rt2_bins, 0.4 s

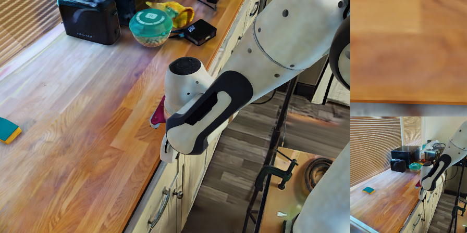R 380 -148 155, 3 -1 -100, -3 -100 1, 37. Camera 207 363 928, 22 -62 -75, -94 -34 0

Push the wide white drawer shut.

0 137 128 128 128 127 128 140
